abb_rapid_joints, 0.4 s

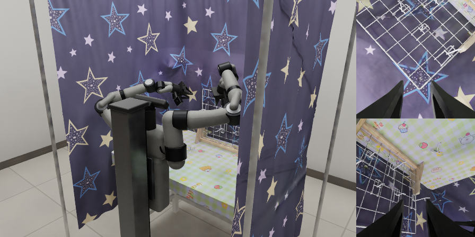R joints -87 56 -35 -106 -96 -89 19, 451 -132 376, 33 33 -88, -70 71 0, 27. L joints 38 118 98 -121 14 -14 -44, 520 100 367, 76 -47 -45, -1 69 -73, 32. Torso joints 450. Base. Camera -951 -840 857, 77 54 -34, 57 -82 0
T_ROB_R: MoveAbsJ [-86.9,56.3,-35.3,-105.5,-96.2,-89.4,19.3], vmax, fine, tool0;
T_ROB_R: g_MoveTo 26.6;
T_ROB_L: MoveAbsJ [37.7,118.2,98.5,-121.4,14.1,-13.8,-43.6], vmax, fine, tool0;
T_ROB_L: g_MoveTo 32.3;
Set_torso [450.1];
Set_base [0.0,0.0,0.0];

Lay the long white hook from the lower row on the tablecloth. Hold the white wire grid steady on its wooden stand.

T_ROB_R: MoveAbsJ [-89.3,57.7,-41.0,-105.0,-86.9,-84.8,10.7], vmax, fine, tool0;
T_ROB_R: g_MoveTo 27.0;
T_ROB_L: MoveAbsJ [37.7,118.3,98.5,-121.4,14.1,-12.4,-42.7], vmax, fine, tool0;
T_ROB_L: g_MoveTo 31.8;
Set_base [1.1,-0.3,0.0];
